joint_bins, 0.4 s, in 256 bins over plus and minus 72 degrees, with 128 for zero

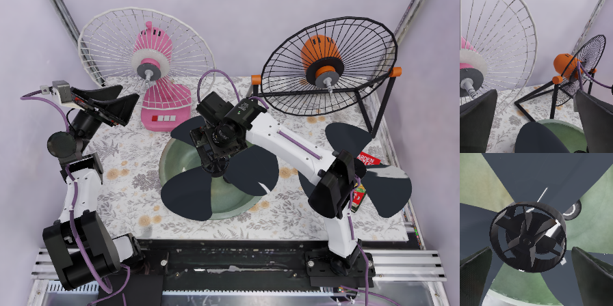R joints 52 116 117 -67 1 23, 268 56 193, 26 32 -91, 49 -86 -15, 87. L joints 22 70 41 65 50 -54, 345 288 388, 77 -52 37, -63 -68 37, 87. Camera -171 11 966, 51 1 -86, 1 -100 -1

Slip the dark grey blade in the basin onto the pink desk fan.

127 129 128 129 127 128 255 128 128 128 128 128 128 255
